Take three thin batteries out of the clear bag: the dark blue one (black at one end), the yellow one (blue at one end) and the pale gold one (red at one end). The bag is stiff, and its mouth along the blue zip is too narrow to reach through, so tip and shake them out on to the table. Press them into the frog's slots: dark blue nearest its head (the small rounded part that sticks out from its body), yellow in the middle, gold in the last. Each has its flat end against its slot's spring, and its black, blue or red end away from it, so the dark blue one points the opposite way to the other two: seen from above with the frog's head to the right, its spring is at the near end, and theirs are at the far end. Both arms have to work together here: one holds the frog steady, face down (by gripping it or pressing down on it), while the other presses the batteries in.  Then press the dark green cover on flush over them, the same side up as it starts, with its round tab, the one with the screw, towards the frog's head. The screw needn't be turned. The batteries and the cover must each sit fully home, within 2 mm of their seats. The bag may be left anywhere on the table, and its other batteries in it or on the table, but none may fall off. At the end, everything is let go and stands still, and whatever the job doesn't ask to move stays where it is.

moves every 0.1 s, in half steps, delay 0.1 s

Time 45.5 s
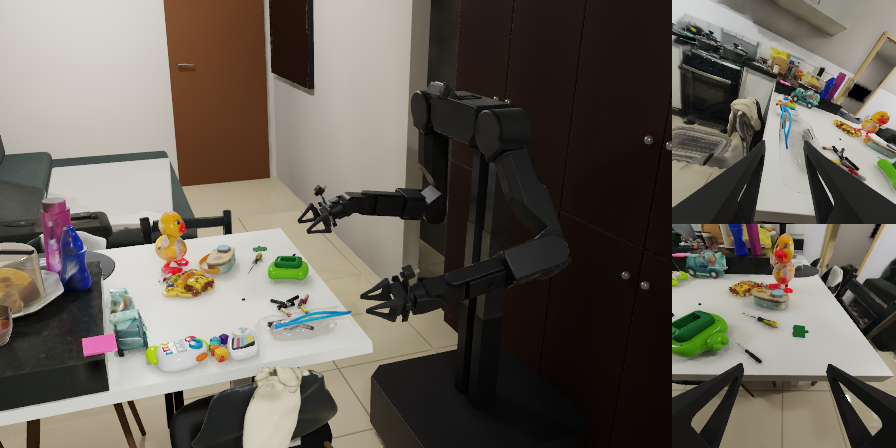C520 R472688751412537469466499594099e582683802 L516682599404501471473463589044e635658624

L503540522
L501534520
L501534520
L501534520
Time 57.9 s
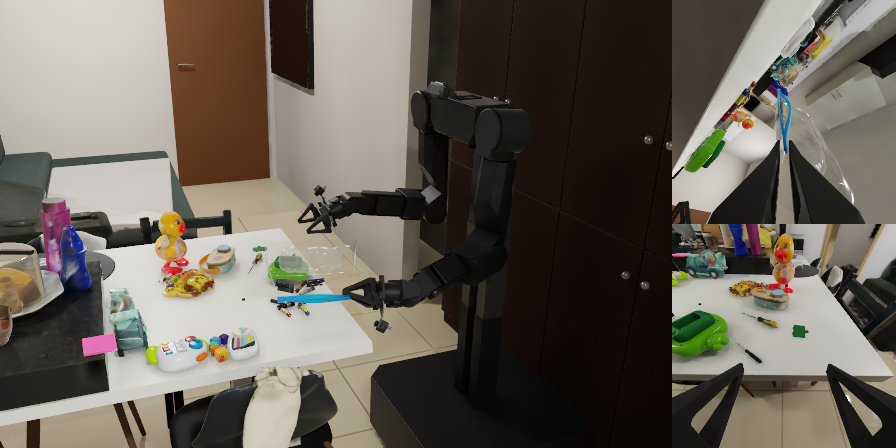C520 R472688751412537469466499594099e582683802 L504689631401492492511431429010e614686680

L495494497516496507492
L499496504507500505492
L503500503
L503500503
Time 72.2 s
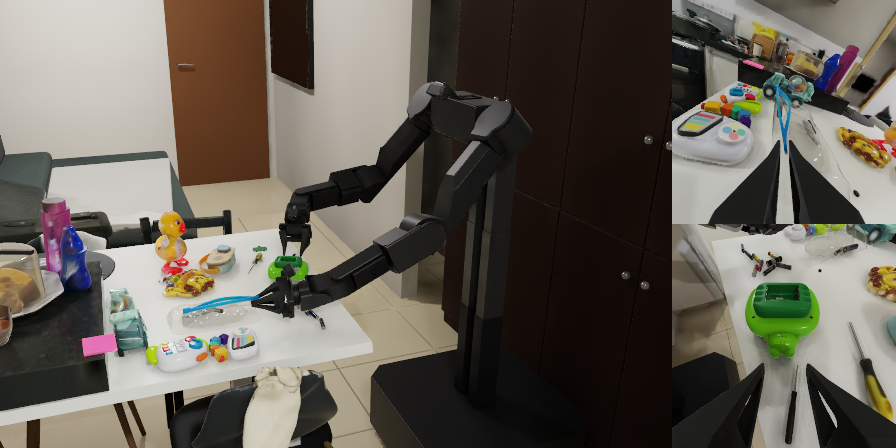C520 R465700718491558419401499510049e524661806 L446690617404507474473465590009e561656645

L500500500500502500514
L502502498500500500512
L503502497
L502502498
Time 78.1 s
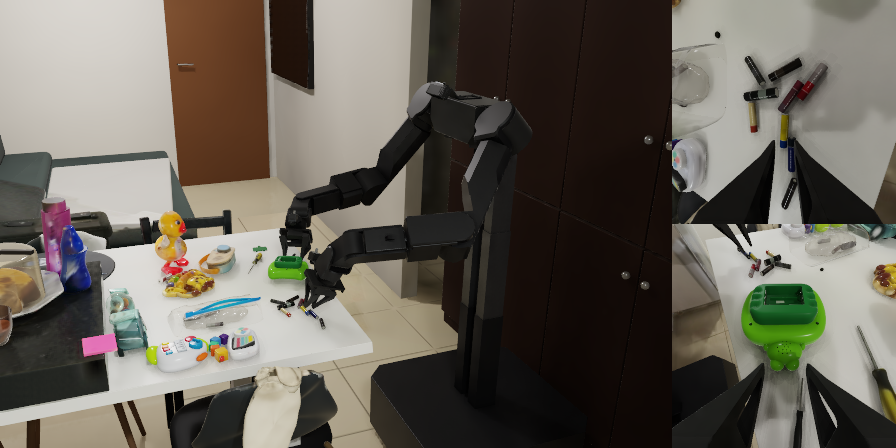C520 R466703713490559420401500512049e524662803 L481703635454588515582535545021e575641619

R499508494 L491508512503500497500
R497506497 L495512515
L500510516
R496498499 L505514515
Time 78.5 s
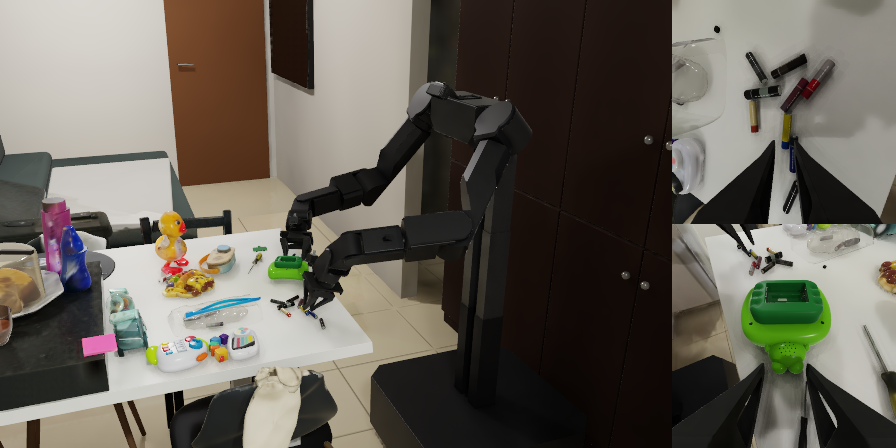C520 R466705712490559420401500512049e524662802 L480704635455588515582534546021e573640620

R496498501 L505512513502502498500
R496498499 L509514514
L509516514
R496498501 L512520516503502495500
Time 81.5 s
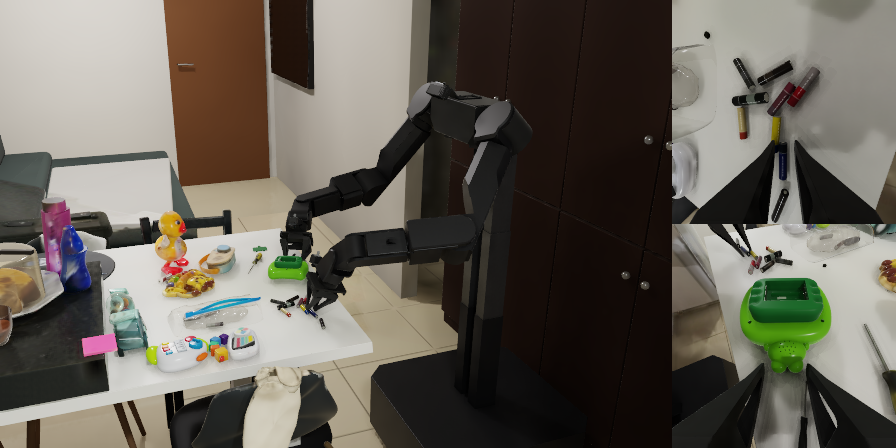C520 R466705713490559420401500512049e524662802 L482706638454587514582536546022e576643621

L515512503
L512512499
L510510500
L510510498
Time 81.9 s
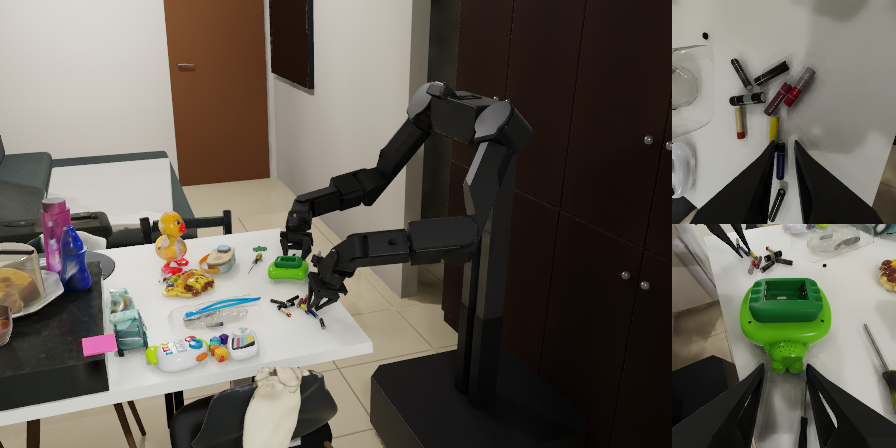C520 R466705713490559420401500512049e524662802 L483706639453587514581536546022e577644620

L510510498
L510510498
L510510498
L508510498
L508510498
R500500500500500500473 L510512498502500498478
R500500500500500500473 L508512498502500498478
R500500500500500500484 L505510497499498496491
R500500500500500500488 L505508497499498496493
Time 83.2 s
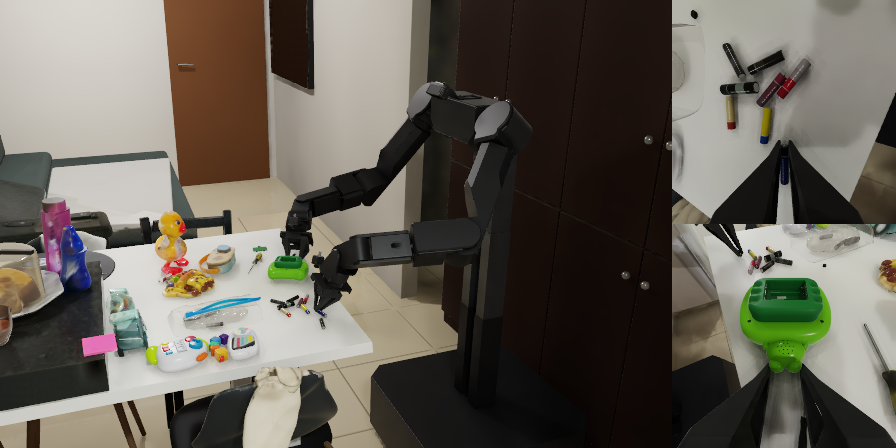C520 R466705713490559420401500512035e524662802 L487706639458590512580530552009e579646621

L448440569513476511493
L450448577513486513493
L452450587515486513493
L452446570515474511493
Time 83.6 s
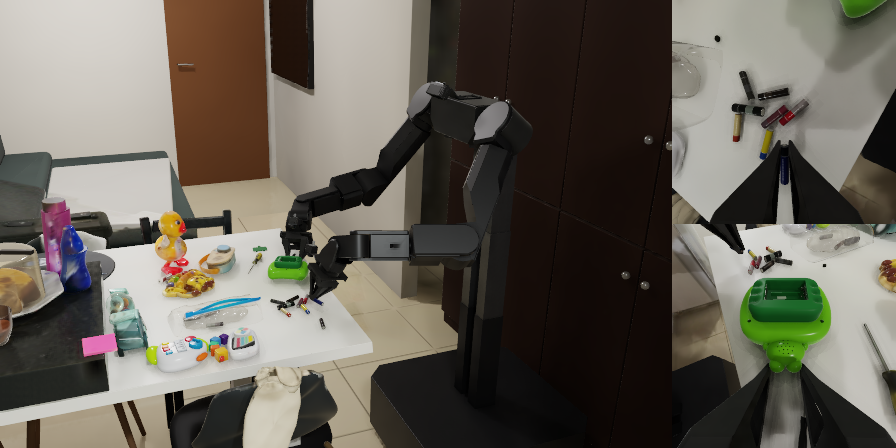C520 R466705713490559420401500512035e524662802 L483702647455589510570528565009e579652626

L454448568515484513493
L453446580515486513493
L452444570515474511493
L459448571515482513493
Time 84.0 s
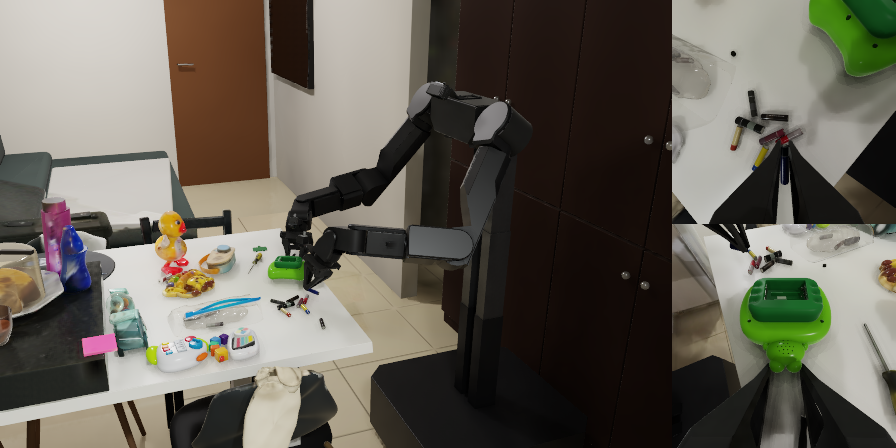C520 R466705713490559420401500512035e524662802 L479698655452587508559526577009e577657632

L457448580517484513493
L456446569515474511493
L459448565513482511493
L458450575515486513493
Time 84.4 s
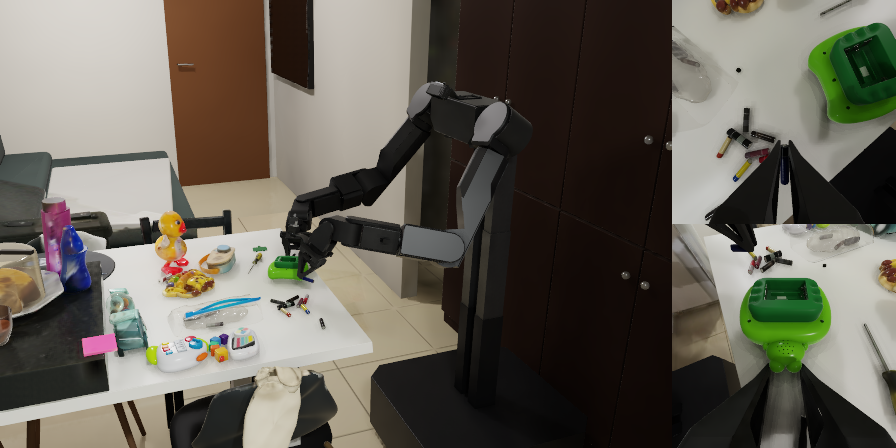C520 R466705713490559420401500512035e524662802 L473694667448585507542518589009e574663643

L456454567517476513493
L460458560513482511493
L462460574515484511493
L458458567515474511493
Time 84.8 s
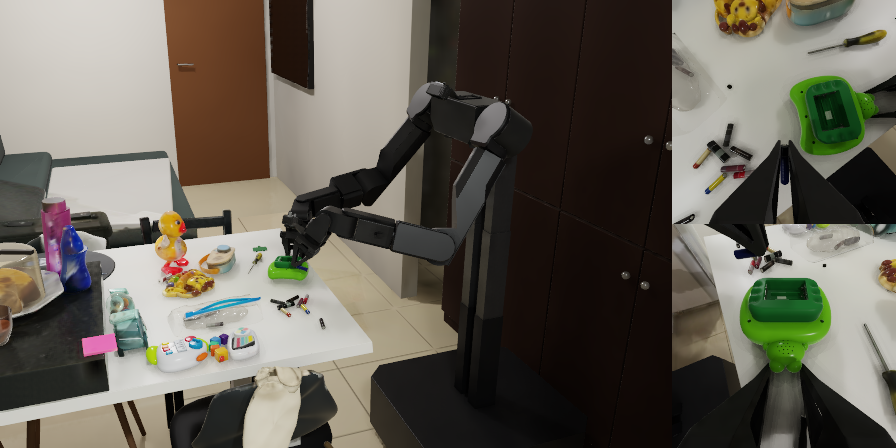C520 R466705713490559420401500512035e524662802 L468690678444583506528511595009e570667654

L463460564514482509493
L466464565514488509493
L467472542510484508493
L469476544510486506493
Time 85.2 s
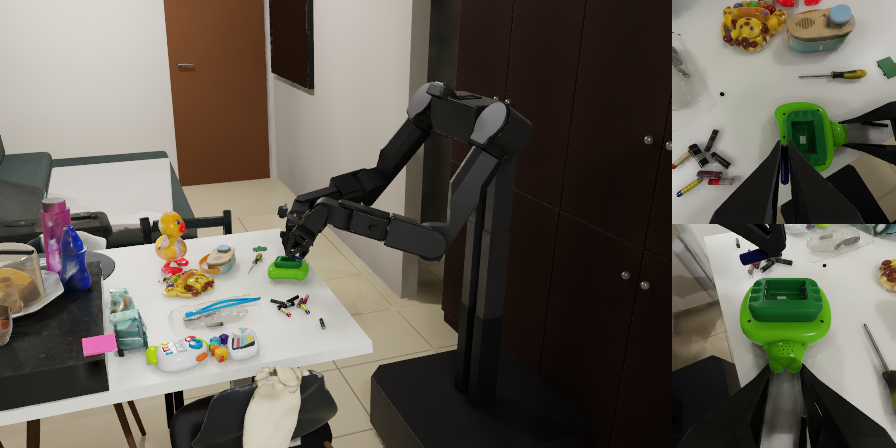C520 R466705713490559420401500512035e524662802 L464687688441580505514505599009e566668664

L474474547508490506493e470484521
L475478536505494505493e473482506
L478482528
L474478514501498506493
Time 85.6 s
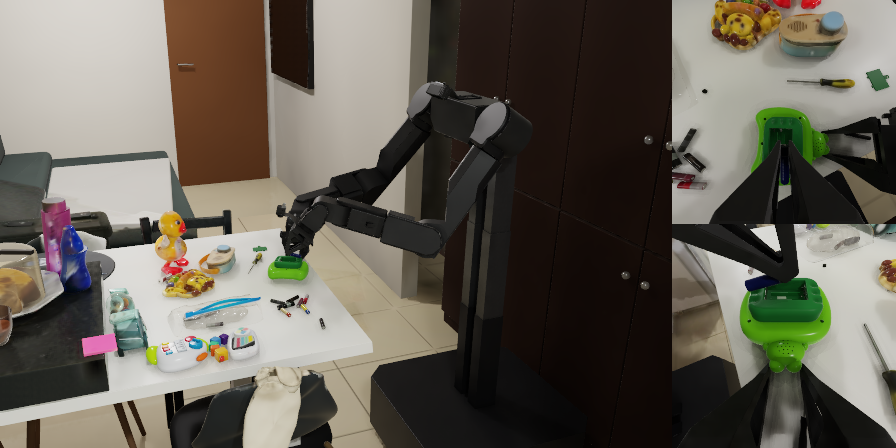C520 R466705713490559420401500512035e524662802 L463689696441580505509500600009e564668669

L472474512502496508493
L477474517501498506493e475480498
L479480517e477480491
L481484506
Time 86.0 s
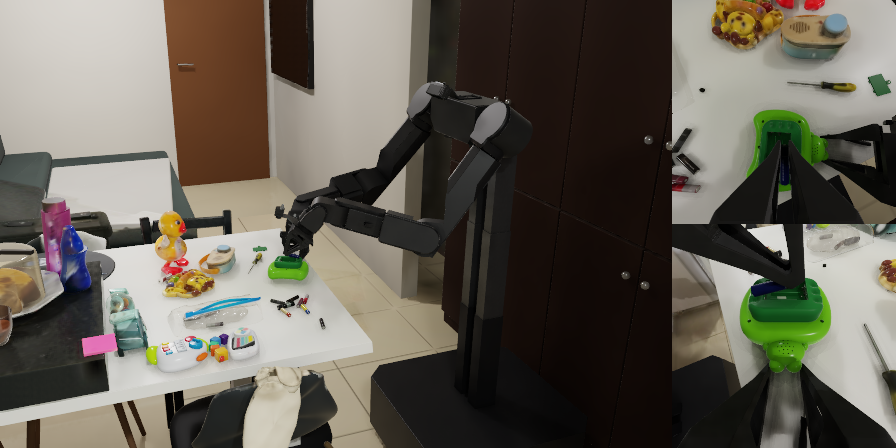C520 R466705713490559420401500512035e524662802 L461690698440580505507499600009e563667669

L484488491
L485486489
L485486489
L485484489
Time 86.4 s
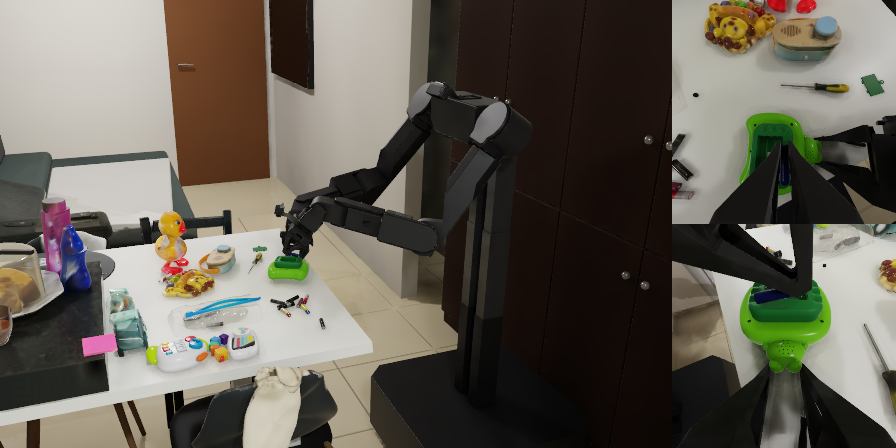C520 R466705713490559420401500512035e524662802 L461690699439579505508500600009e562666669

L485484489
L485484489
L486484491
L490486492
L493486497e493492489
L494488499
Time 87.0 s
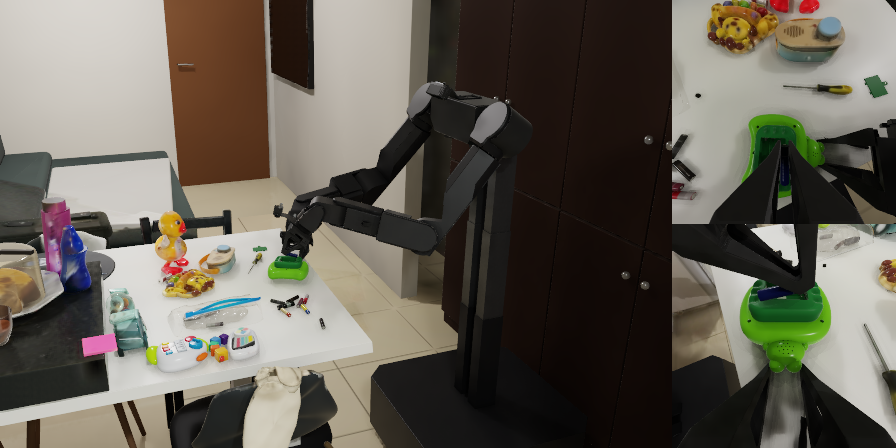C520 R466705713490559420401500512035e524662802 L460690699440580505507499600009e561666669

L495488495
L498494500
hold
hold
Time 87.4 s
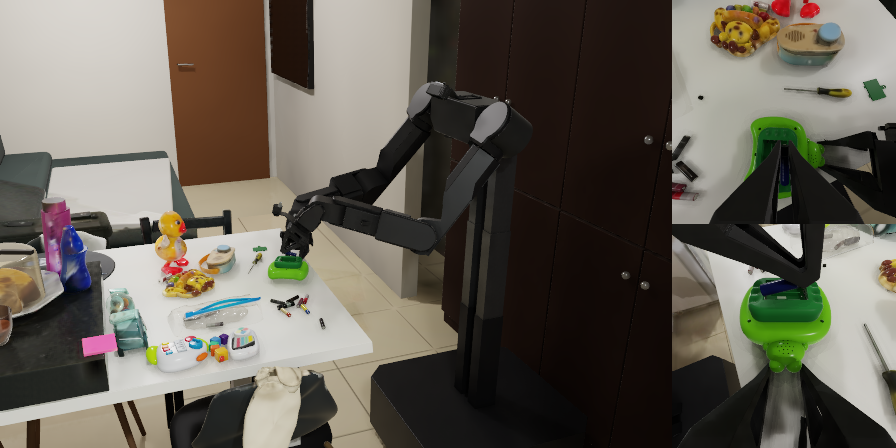C520 R466705713490559420401500512035e524662802 L459689698439579504507500600009e560665668

L498502498
L493504497
L491504496
L491508496
L496510499e491488486
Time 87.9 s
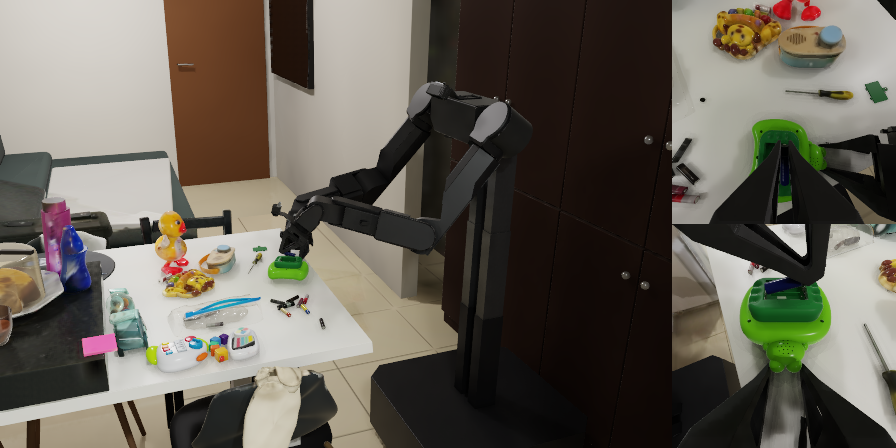C520 R466705713490559420401500512035e524662802 L458689697438578504506500600009e560664667

L500514502e494490483
L501514494
L503518495
L504520499
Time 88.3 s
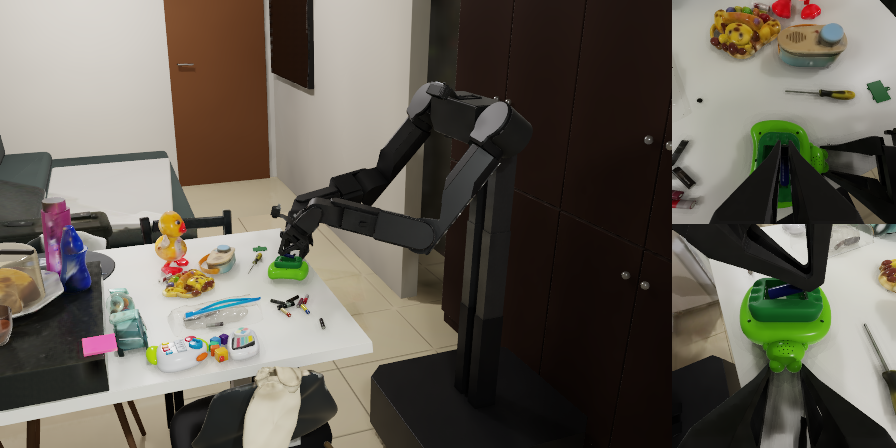C520 R466705713490559420401500512035e524662802 L458690697438578504507500600009e559663666

L504522501
L504516501
L504512501e498496490
L505508503e498496490
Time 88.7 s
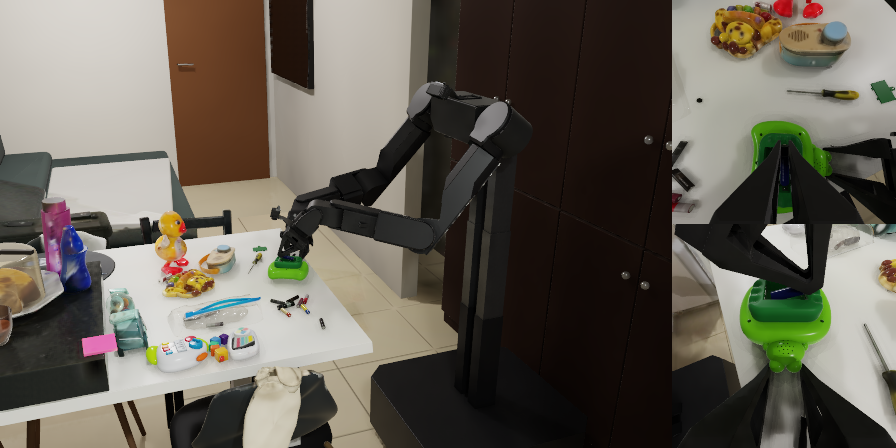C520 R466705713490559420401500512035e524662802 L457692697438578504506500600009e559663665

L504508501
L504508501
L504508501
L504506501
L502504500
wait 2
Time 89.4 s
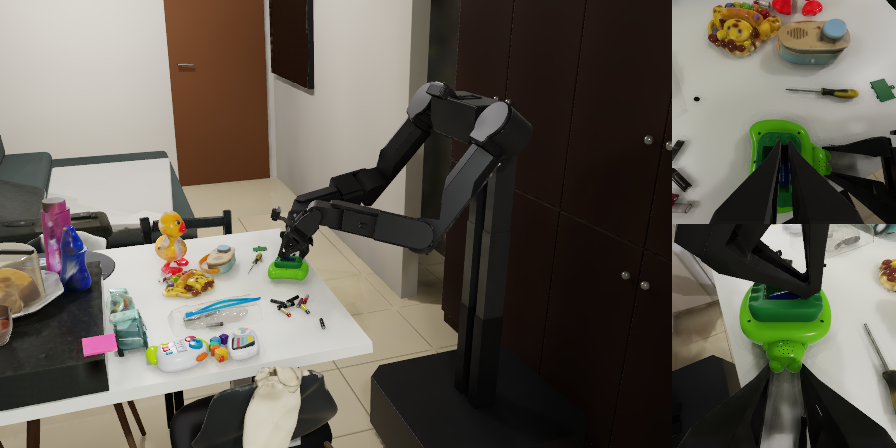C520 R466705713490559420401500512035e524662802 L458692697438578504507500600009e558662664

L502504500
hold
L500502500500500500514
L500502498500500500507
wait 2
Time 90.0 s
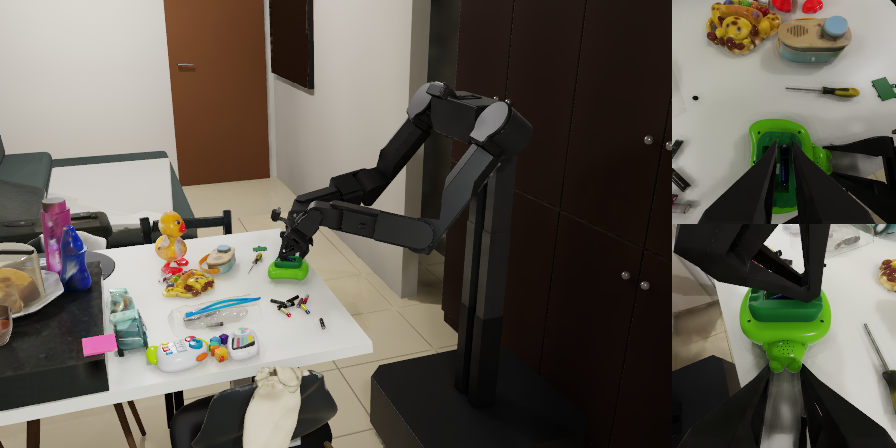C520 R466705713490559420401500512035e524662802 L458692697438579504507500600016e558662664

hold
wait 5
L500498500500500500485
L500498500500500500485
L498498500500500500492
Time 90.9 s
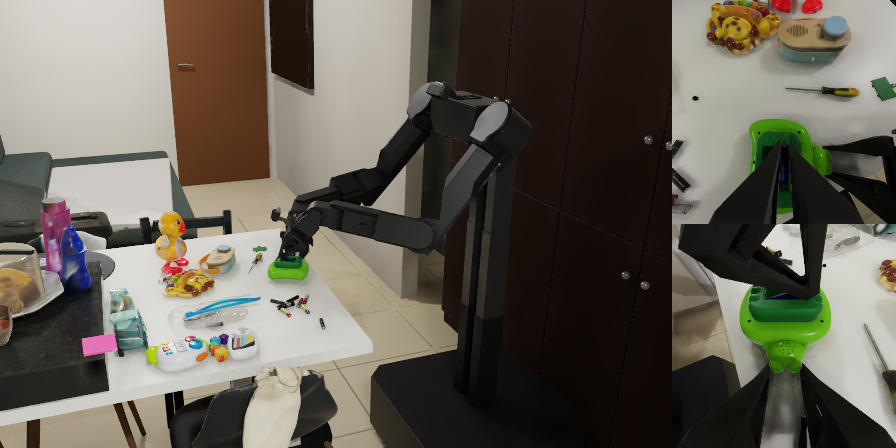C520 R466705713490559420401500512035e524662802 L458692697438579504507500600009e558662664

L500498500500500500492
L500500502500500500492
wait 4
L502502502501500496493
L504504501501500494493
L505506503500500492493
L507510503500500490493
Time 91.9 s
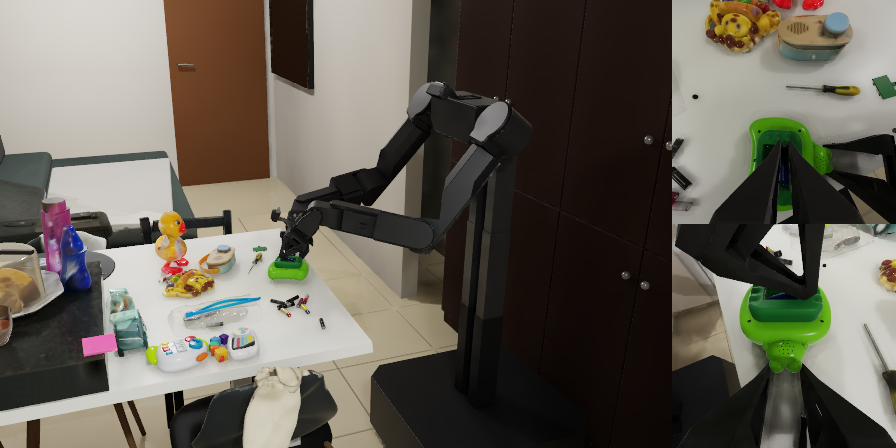C520 R466705713490559420401500512035e524662802 L458693697440580504507500600009e558662664

L507512505499500488493
L507514505499500488493e486486493
L506512509502500491493e488488494
L507512505497502495493
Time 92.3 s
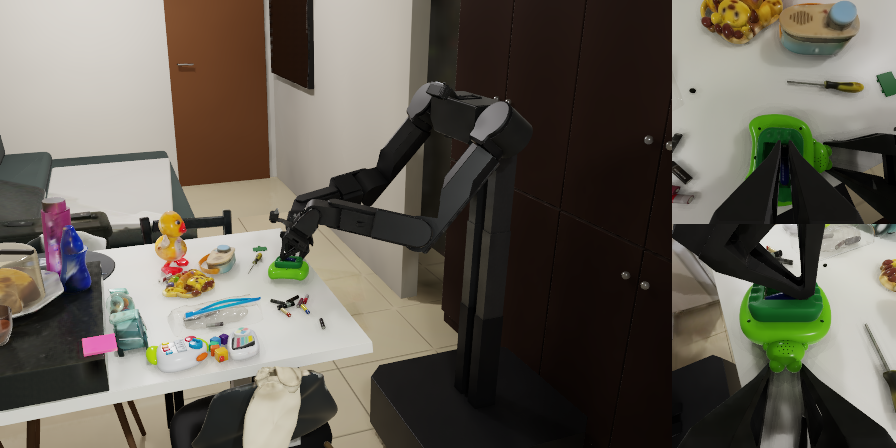C520 R467705713490559420401500512035e524662802 L459693697444583504506500600009e557661664

L504508501
L505508503
L504508501
L504508501
L504508501
L504508501
L502508500
L502506500
L502506500
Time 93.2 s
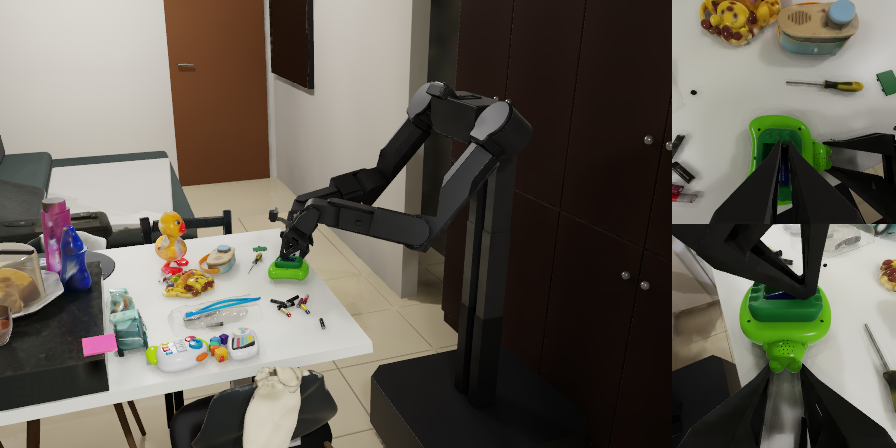C520 R466705713490559420401500512035e524662802 L459693697445583503507501600009e556659663

L503508495
L504510491
L504510491
L504510489
L504510491
L504510489
L504510491
L506510488
L504510491
L504510489
L502506491
L499502494
L500502492500496500493
L499502488500494500493
L498496490502494502493
L500498490502492502493
L500498492500494502493e498494492
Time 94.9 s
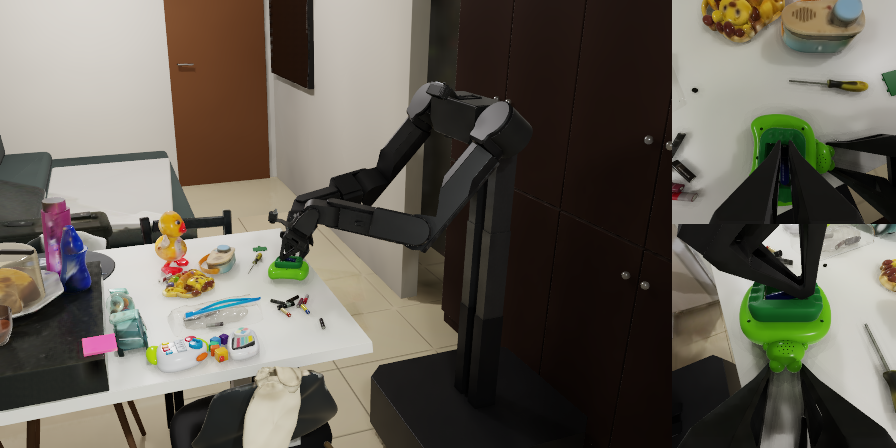C520 R466705713490559420401500512035e524662802 L459693696445584502505501600009e555659663

Le498494492
L503502497500502500493
L508506498
L507506496
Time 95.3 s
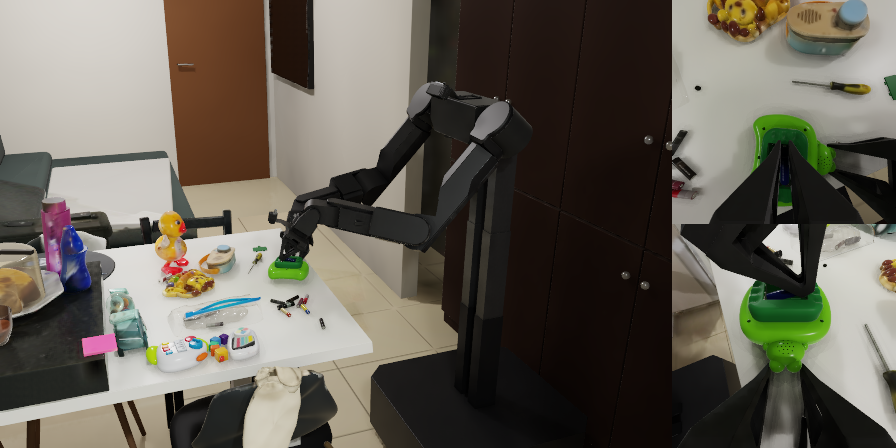C520 R466705713490559420401500512035e524662802 L459693695445584501502500600009e555659662

L507506496
L507506496
L507504496
L505504497
L504504499
L504504499
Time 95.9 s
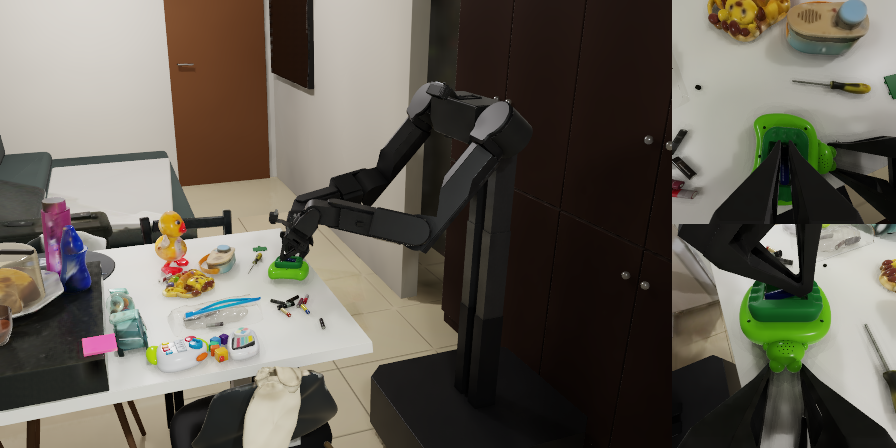C520 R466705713490559420401500512035e524662802 L459693695445583502502500600009e556659662

L504504499
L503504503502500498493
L504504507503502497493
L504504509503504497493
L505504513505504497493
L505504511
L504504509
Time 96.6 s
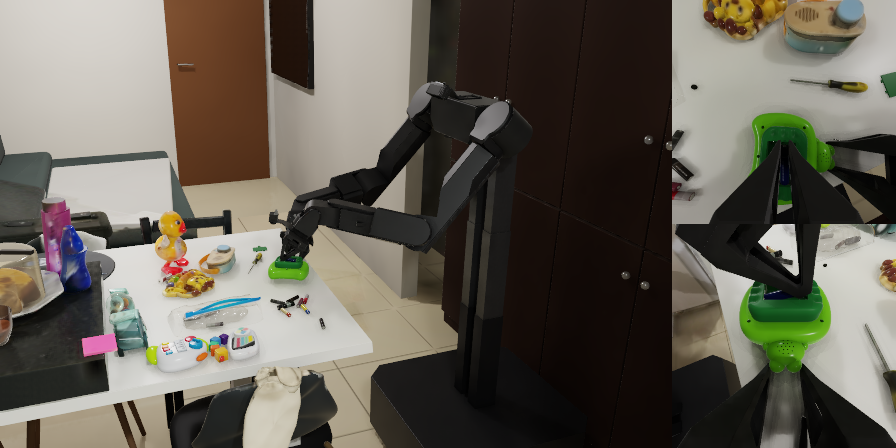C520 R467705713490559420401500512035e524662802 L459693696445584504504498600009e556659661

L504504509
L504504509
L504504509
L504504509
L502504510
L502504510
L503502514503504497493
L502500520505506497493
L502500516
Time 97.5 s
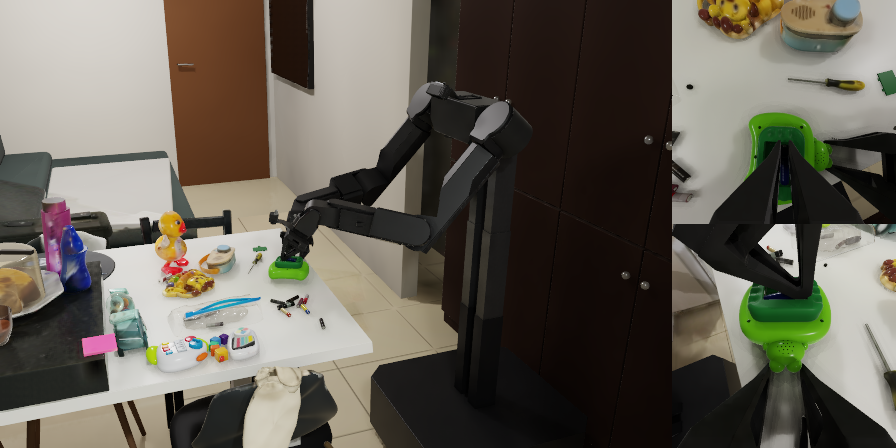C520 R467705713491559420401500512035e524662802 L459694697446584506505497600009e556659661

L501500514
L501500514
L501500514
L501500514
L501500514
L501500514
L501500514
L501500514
L501500514
L501500514502502498514
L501500514502502498507
L501500514
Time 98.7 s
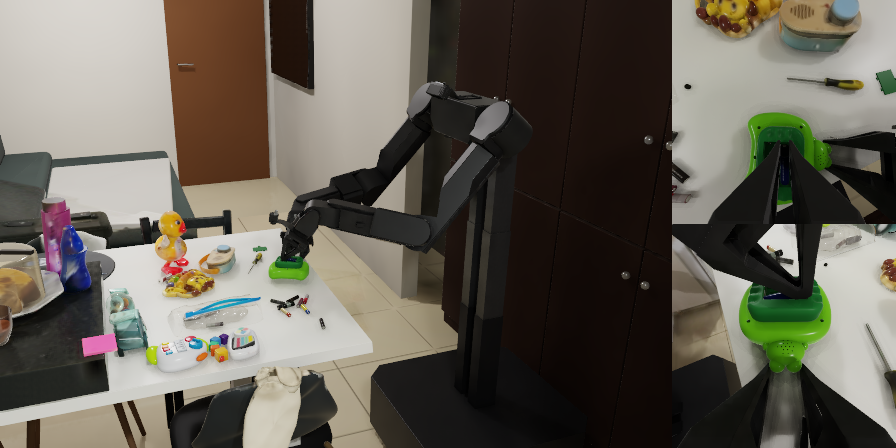C520 R467706713491559420401500512035e524662802 L460694697446584506506496600009e556659661

L500498518
L500498518
L500498518
L491486512500502502500
L483474508501502504500
L485462499499502506500
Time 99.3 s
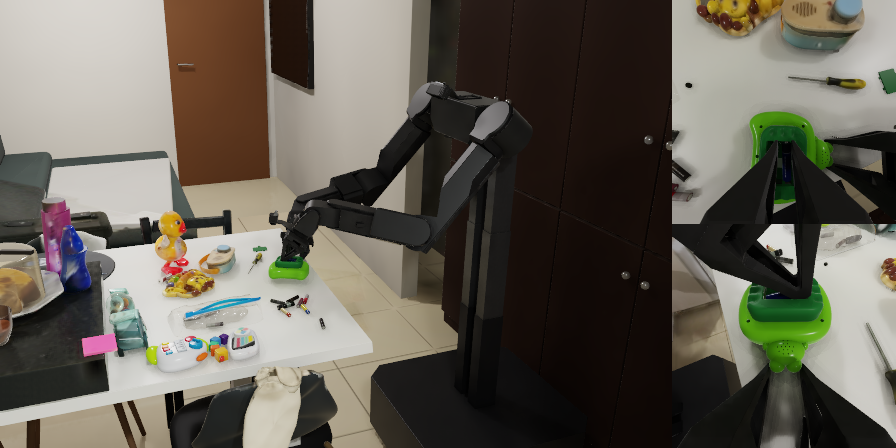C520 R467706713490559420401501512035e524662802 L460694696447585506505497600015e556659661

L486452493498502511500
L486454493498502511500
L483460498498500511500
L483466506500500508500
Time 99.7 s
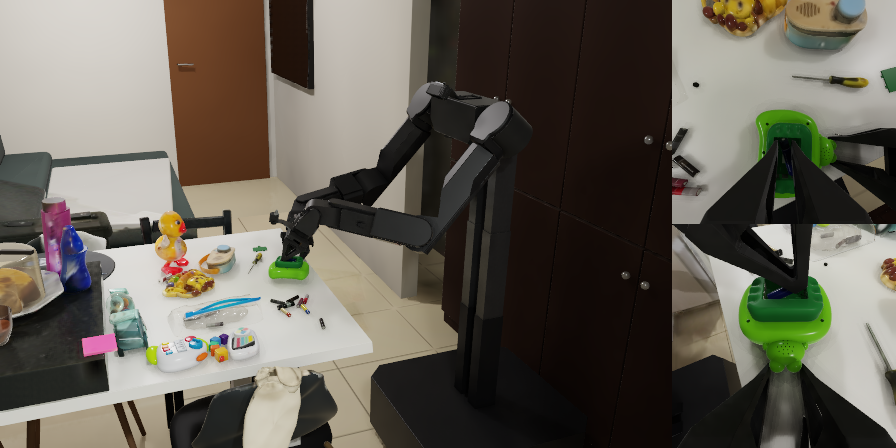C520 R467706713490559420401501512035e524662802 L461693694447585505506497600015e556659659

L484466510500502508500
L482466510500502508500
L482466510500502508500
L488476511501502506500
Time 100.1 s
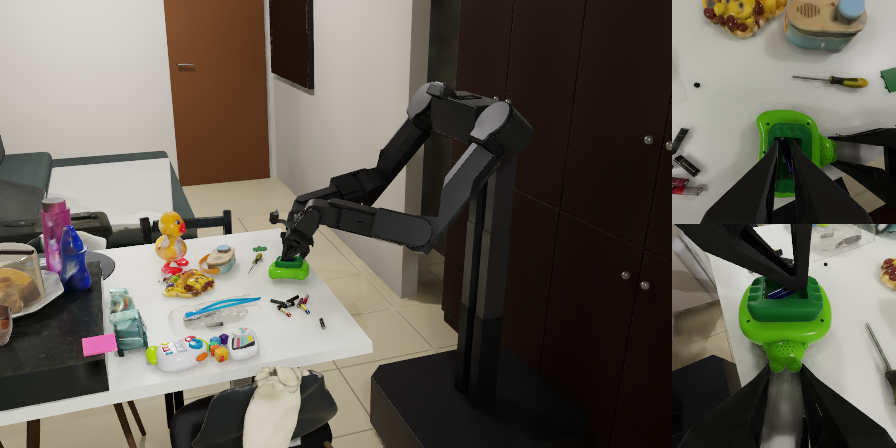C520 R467706713490559420401501512035e524662802 L460693694447585505506497600015e556659659

L490480509
L493484504
L497492503
L499496504
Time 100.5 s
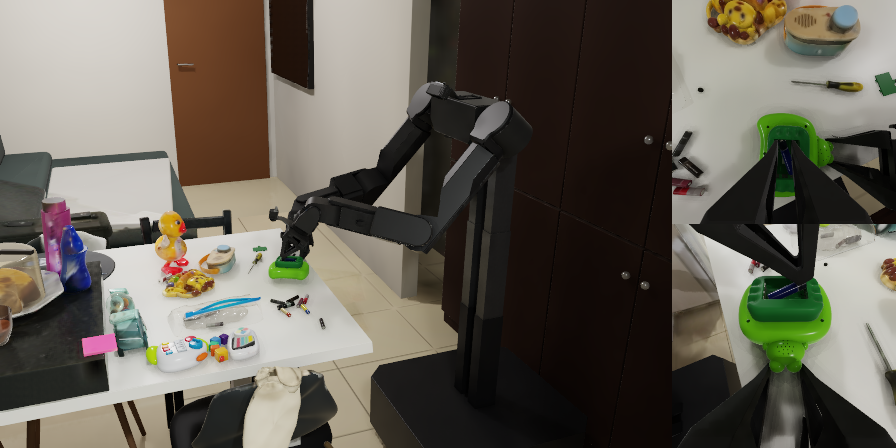C520 R467706713490559420401501512035e524662802 L460690694446584505506497600015e556658659

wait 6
L495496497498484500505
L490494494498468502505
L491496504500466502500
L494502499500464500500
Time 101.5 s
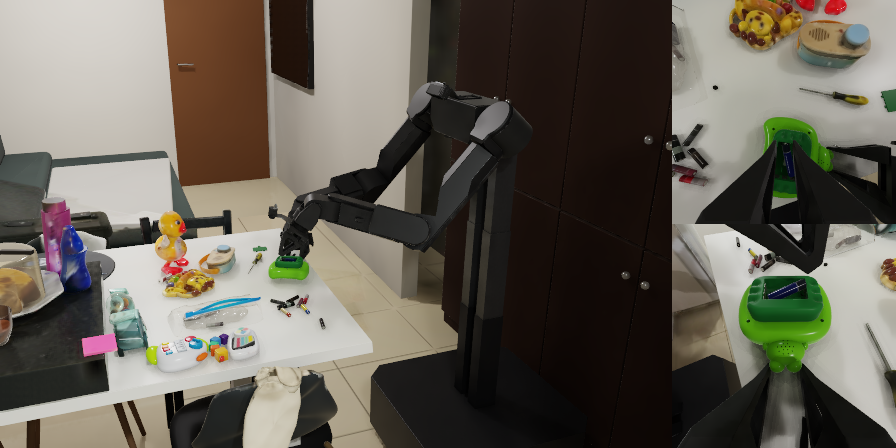C520 R467706713490559420401500512035e524662802 L458688693443582496491499600019e555658663

L495512489500466498500
L497514488498470498500
L500516492498484498500e487488507
L502520500e490488494
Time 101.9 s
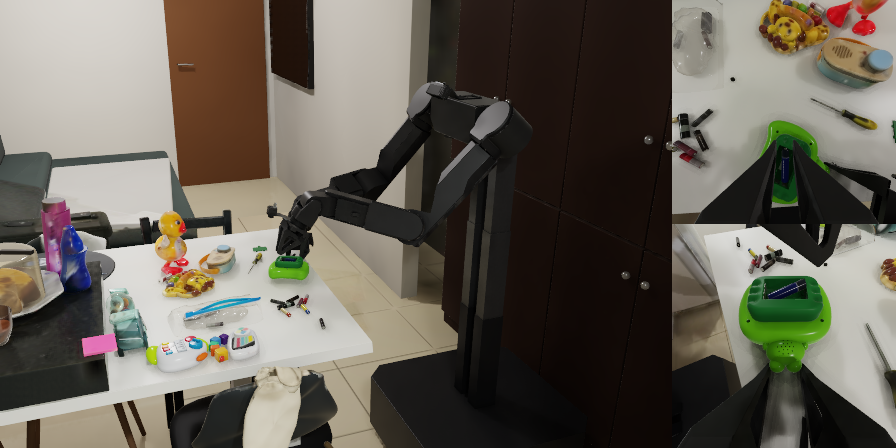C520 R467706713490559420401500512035e524662802 L457687693444581483469498595019e552658670

L502516489
L506518480497496495500
L505516478497496495500
L504514481
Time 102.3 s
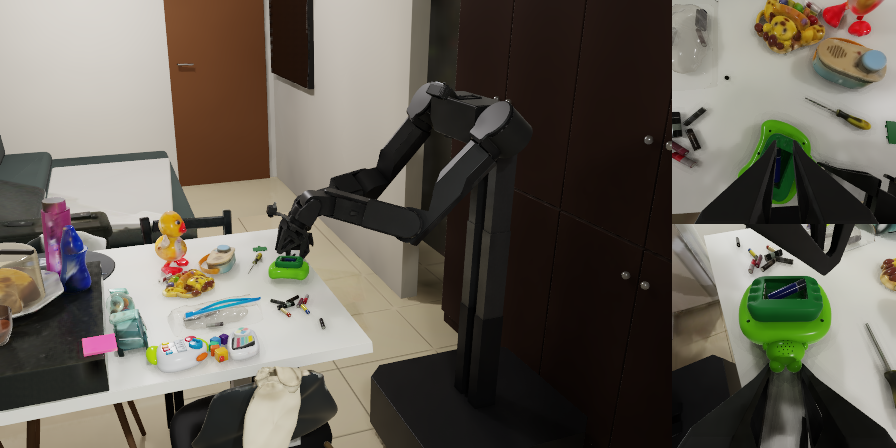C520 R467706713490559420401500512035e524662802 L456688695444581484470498595019e550657671

L502512483
L504512483
L505510485
L503506485
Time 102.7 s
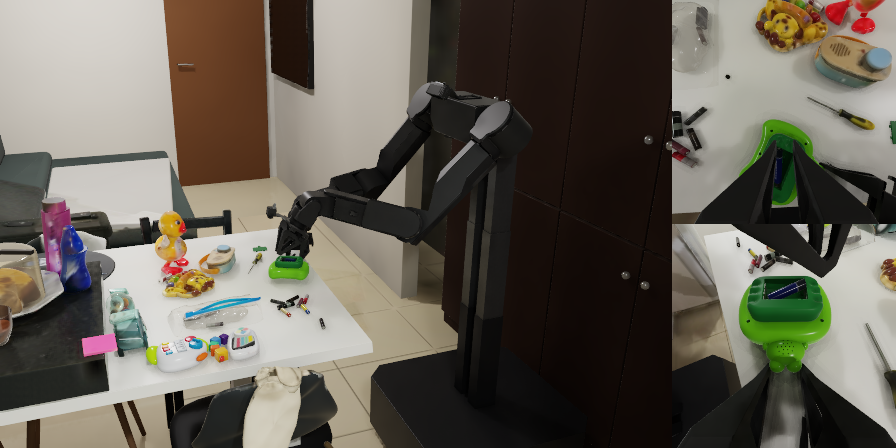C520 R467706713490559420401500512035e524662802 L456688694444581483469499595019e550656670

L502506489
L501504496
hold
hold
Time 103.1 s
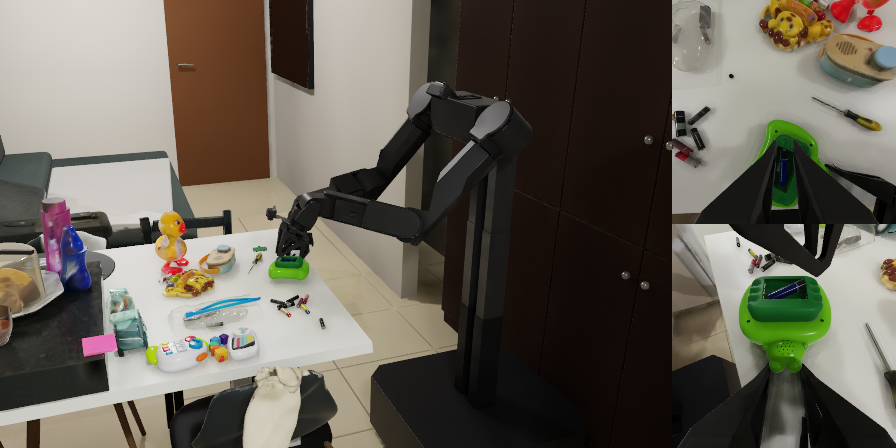C520 R467706713490559420401500512035e524662802 L457689692445582482469500595019e550657670

hold
L504506501
L507510503502500500500
L507510503
L507510503
L509512504502500498500e498496492
L510514506e498494490
L507510503
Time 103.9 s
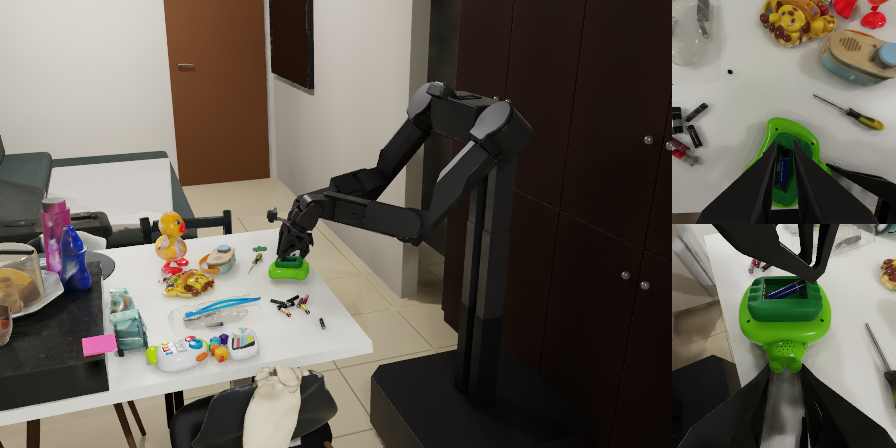C520 R467706713490559420401500512035e524662802 L458691693446582482468499595019e551656669

L508512506502500498500
L508510508
L504504507
L504504507
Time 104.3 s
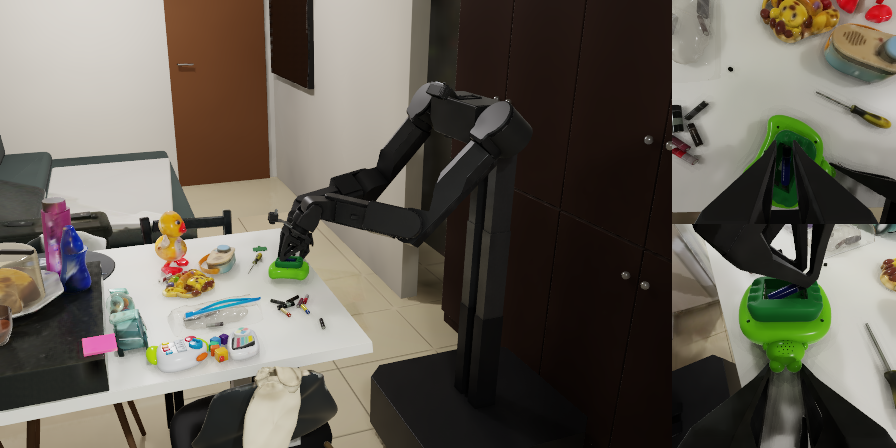C520 R467706713490559420401500512035e524662802 L458692692446582482468500595019e551656668

L504504507
L502504508
L501500506
L501500506
L499500504
hold
hold
L501498504
L501498504
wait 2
L502504502500502500495
L507508503502500500495
L507508503
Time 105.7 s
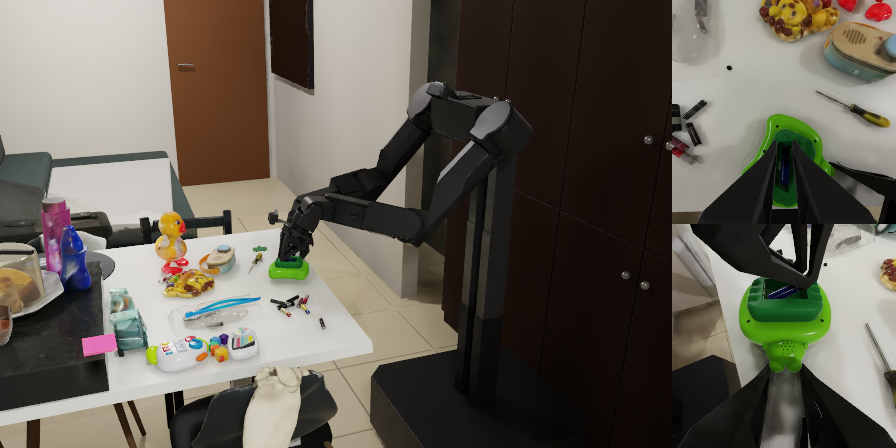C520 R467706713490559420401500512035e524662802 L458692693447583482468500595017e551656668

L507506503
hold
hold
hold
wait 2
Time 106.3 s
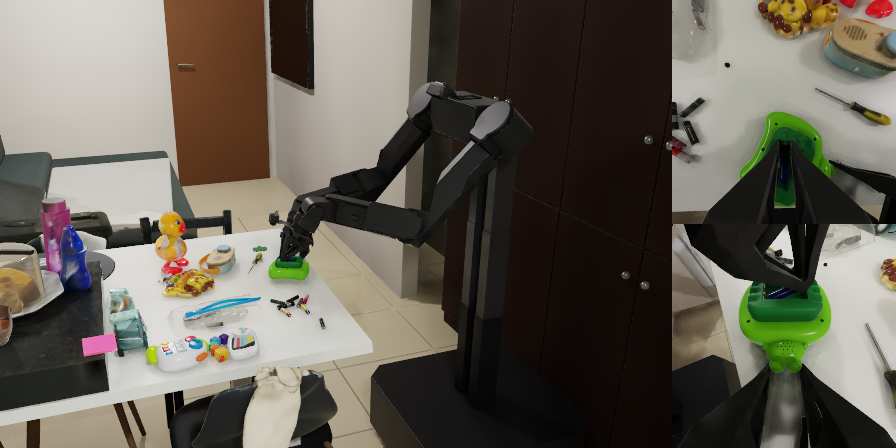C520 R467706713490559420401500512035e524662802 L459693693447583483468499595014e551657669

hold
hold
hold
L500502498500500498487
L500502498500500498487
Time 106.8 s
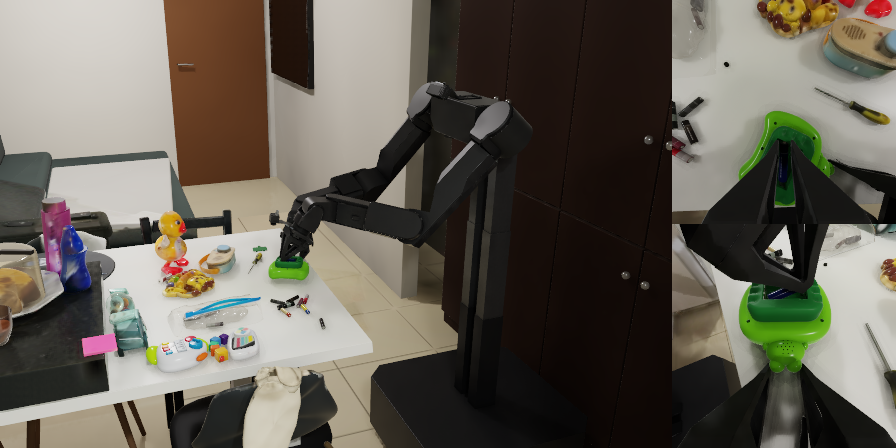C520 R467706713490559420401500512035e524662802 L459693693447583483468499595011e551657669

L500500498498500500492
L500500498498500500492
L500500498500500500492
L495492497
L491482498
L492472500
L494466501
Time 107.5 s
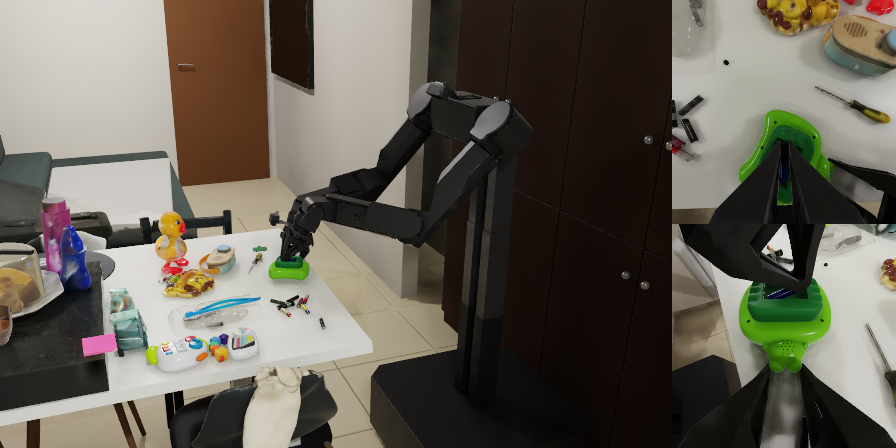C520 R467706713491559420401500512035e524662802 L460693693448584483468499595009e551657668

L493470506497518507492
L492476510497534513492e508494455
L497486503497536513492e517496447
L498486500495536513492
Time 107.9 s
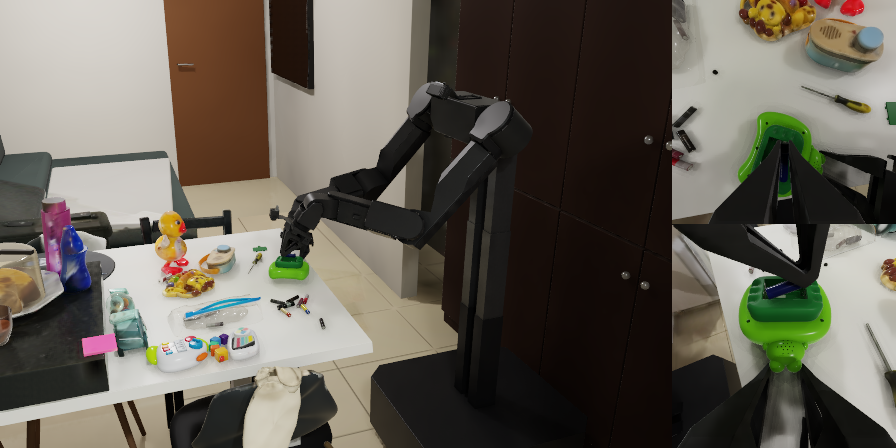C520 R467706713491559420401500512035e524662802 L459690696444582492483498598009e552656664

L498486511499536513492
L499488513499538513492
L499498504497524507492
L499504494497508505492
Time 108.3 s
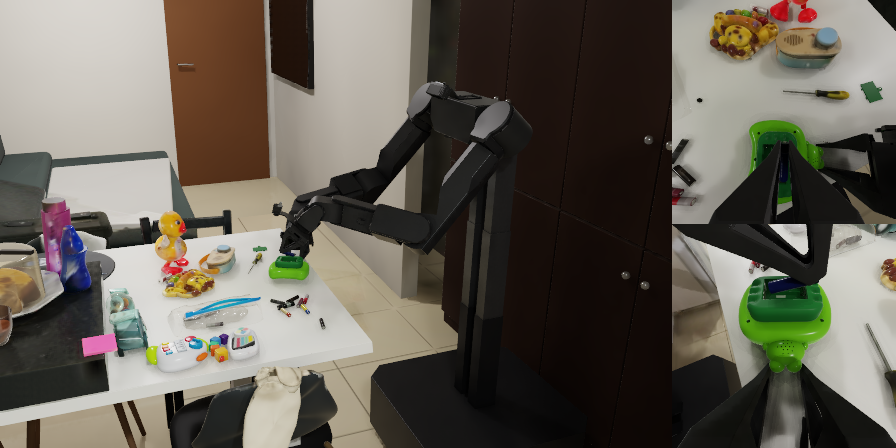C520 R467706713491559420401500512035e524662802 L459688698437578506509499600009e555655656

hold
hold
hold
hold
